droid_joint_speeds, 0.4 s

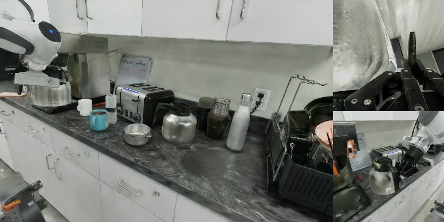R joints 16 -15 29 -146 85 132 -103, 278 454 213, -14 78 -61, -98 -1 22, 15. Camera 121 -472 396, 74 57 -34, 63 -77 9

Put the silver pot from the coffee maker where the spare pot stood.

[-0.27, -0.26, -0.50, -0.17, -0.57, -0.59, -0.14, 1.00]
